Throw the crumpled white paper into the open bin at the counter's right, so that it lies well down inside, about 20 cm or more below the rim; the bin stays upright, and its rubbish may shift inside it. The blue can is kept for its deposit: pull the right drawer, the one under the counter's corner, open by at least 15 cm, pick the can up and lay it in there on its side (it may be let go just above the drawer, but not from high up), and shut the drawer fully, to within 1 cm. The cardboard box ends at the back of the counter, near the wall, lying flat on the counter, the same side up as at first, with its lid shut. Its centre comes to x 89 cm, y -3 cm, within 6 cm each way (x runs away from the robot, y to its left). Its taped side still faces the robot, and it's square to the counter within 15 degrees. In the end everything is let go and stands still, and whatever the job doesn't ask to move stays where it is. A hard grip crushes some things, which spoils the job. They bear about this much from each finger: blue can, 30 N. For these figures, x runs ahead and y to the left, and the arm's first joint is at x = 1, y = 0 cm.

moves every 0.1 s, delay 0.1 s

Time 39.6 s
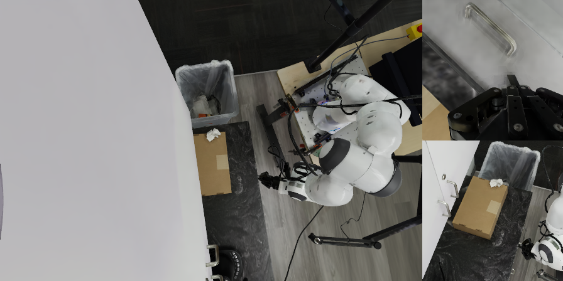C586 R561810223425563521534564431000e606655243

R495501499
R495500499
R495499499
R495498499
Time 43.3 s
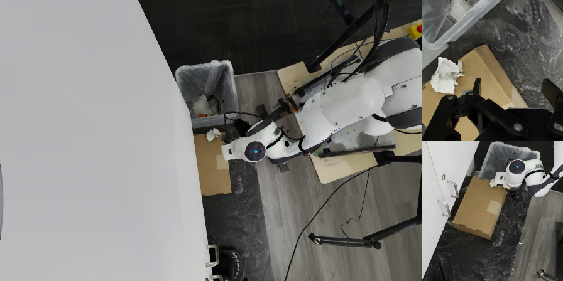C586 R523760268488598513585517451087e611619294

R473488508493504494500
R471489507492504494500
R471489506492504495500
R480493500493502496500
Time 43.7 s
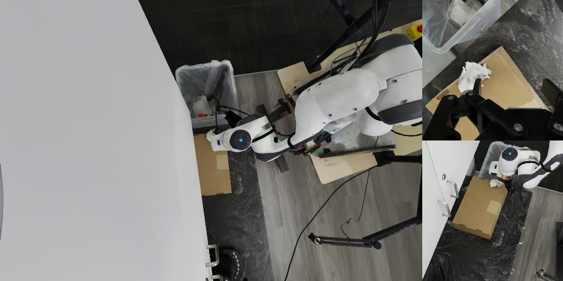C586 R515757274492599510583512446087e608621297

R482493499493501496500
R485494497493501496500
R485493496493501496500
R489494494494500497500
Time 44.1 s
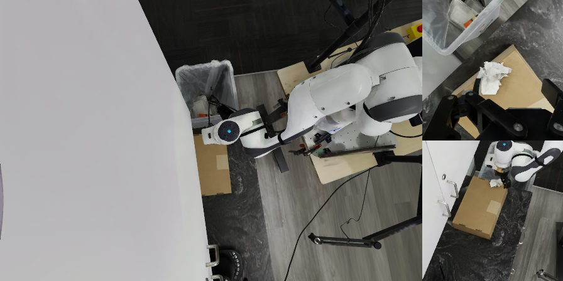C586 R507754279496600507581508442087e605623299

R491495493494500497500
R493496492494500497500
R494496492494500497500
R494496492494500497500
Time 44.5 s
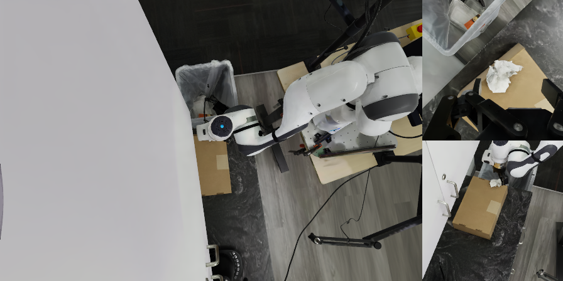C586 R503753281497600505580505440087e603624300

R495496492494500498500
R495496491494500498500
R496496491494499498500
R498497489495499498500
